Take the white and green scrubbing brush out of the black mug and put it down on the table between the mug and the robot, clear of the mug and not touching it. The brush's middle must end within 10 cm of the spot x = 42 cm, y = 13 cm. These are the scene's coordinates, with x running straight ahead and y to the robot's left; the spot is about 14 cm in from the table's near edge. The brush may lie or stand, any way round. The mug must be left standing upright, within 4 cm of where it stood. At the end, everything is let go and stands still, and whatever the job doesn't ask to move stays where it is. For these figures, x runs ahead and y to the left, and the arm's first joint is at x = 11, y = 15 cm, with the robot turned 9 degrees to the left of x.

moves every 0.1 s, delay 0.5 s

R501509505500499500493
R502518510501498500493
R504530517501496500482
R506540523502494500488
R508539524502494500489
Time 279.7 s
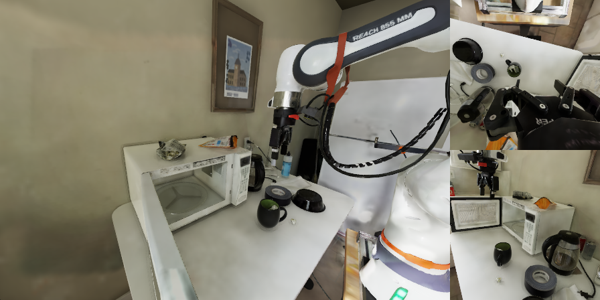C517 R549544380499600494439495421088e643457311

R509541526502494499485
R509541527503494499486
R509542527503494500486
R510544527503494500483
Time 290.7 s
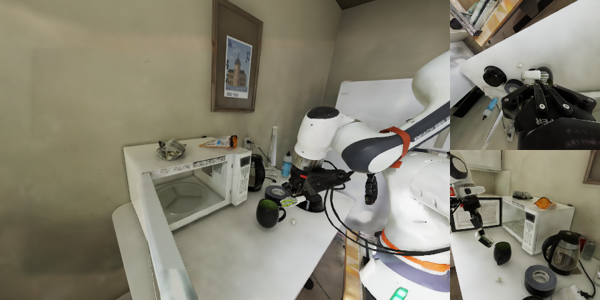C517 R570583381510593536405520475003e665466331

R501535503510524499497
R498536506511524499497
R495537509511524499497
R494537509512524499497
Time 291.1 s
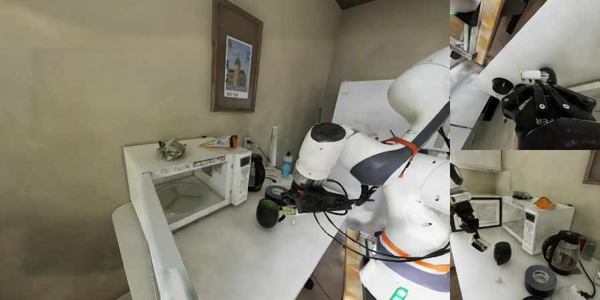C517 R569590375513589544401513504003e662468350

R494538509512524498497
R494539509512525498497
R493539510512525499497
R493537511510517499497
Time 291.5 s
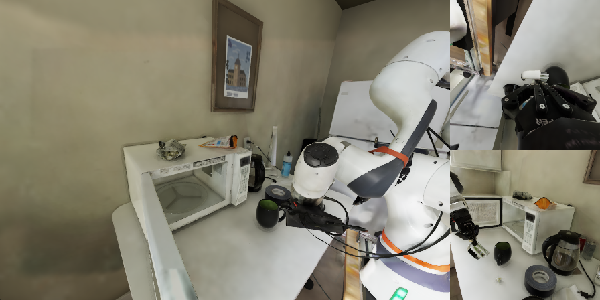C517 R572599373522585548405508530003e642459348

R492534511507509498497
R492528508505504498497
R493522506503502498497
R492516504
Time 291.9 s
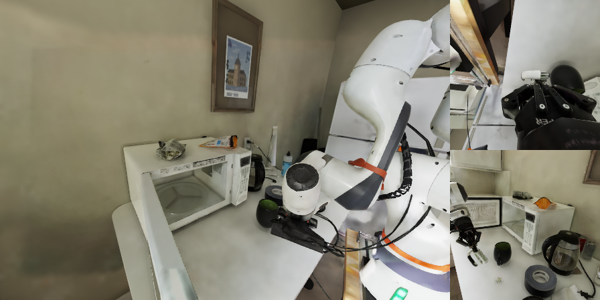C517 R572608373533581549415503553003e614454340

R492511502
R492508501500500500528
R492506500499500500528
R493505499499501501527e488506484
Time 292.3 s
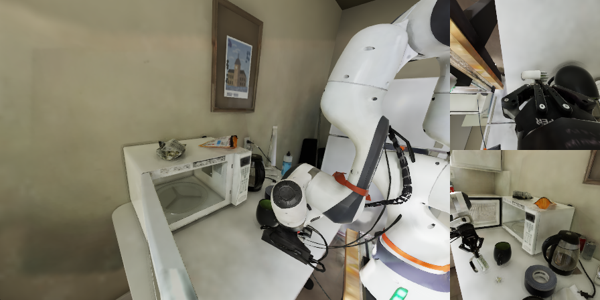C517 R572616375539577550421500562003e593458330

R493504499499501501516e489506483
R490496494499500500511
R488487491
R486470489497499501518
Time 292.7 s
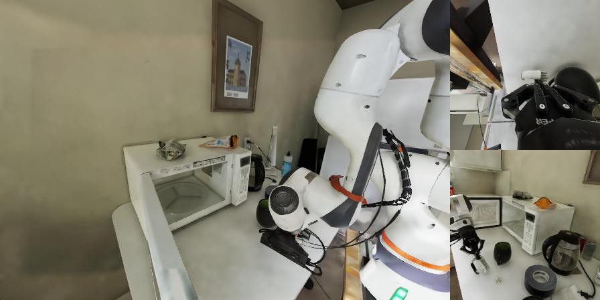C517 R572619376540576551422499562009e587460327

R486455487495500502515
R489442486491501505537
R493434485487501507527
R496439487485500509538
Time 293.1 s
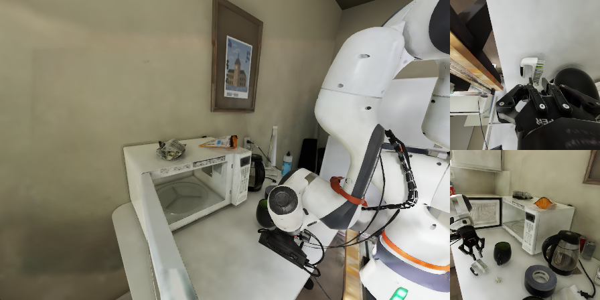C517 R570619374540576551422498563033e587460325

R495447485484500511531
R495463486486499511522e598513548
R499476489491499508512e569512529
R504488494495498505500
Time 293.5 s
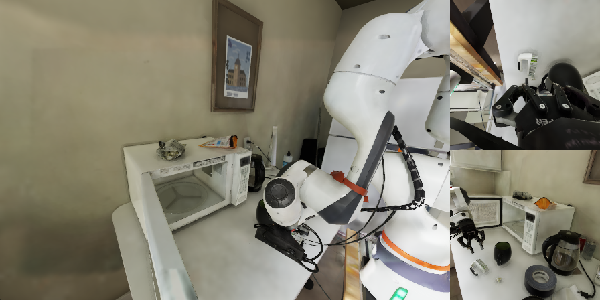C517 R567608373540575553422498562053e599456331

R506495497498498502500
R505497500
R504497502
R503497503
